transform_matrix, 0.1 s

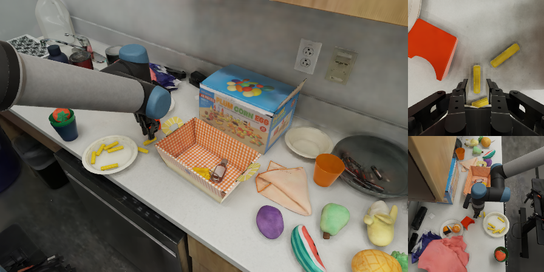R 563 155 48, 0 0 -100, -21 -98 0, 27. Camera 105 -404 672, 60 43 -68, 58 -82 0
matrix: 0.978 -0.207 -0.001 0.563 -0.207 -0.978 -0.001 0.155 -0.001 0.001 -1.000 0.048; gripper: 0.027

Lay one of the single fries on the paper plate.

matrix: 0.978 -0.209 -0.001 0.564 -0.209 -0.978 0.000 0.156 -0.001 0.001 -1.000 0.028
